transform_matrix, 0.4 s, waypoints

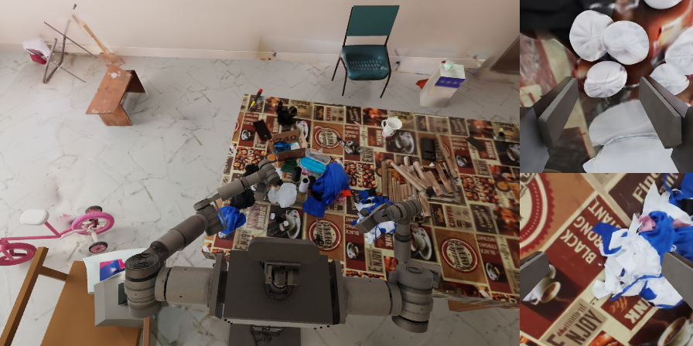R 373 -418 130, 28 0 -96, 62 -76 18, 80. L 533 58 27, 0 0 -100, 96 -26 0, 43. Camera -121 45 1331, 52 3 -86, 6 -100 0
right matrix: 0.734 0.619 0.278 0.373 0.646 -0.764 -0.004 -0.418 0.209 0.182 -0.961 0.130; gripper: 0.080
left matrix: 0.262 0.965 0.005 0.533 0.965 -0.262 0.003 0.058 0.004 0.004 -1.000 0.027; gripper: 0.043

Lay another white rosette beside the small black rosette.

right matrix: 0.735 0.619 0.278 0.373 0.645 -0.764 -0.004 -0.419 0.210 0.182 -0.961 0.130
left matrix: 0.228 0.974 -0.003 0.530 0.974 -0.228 -0.002 0.056 -0.003 -0.003 -1.000 0.011; gripper: 0.040
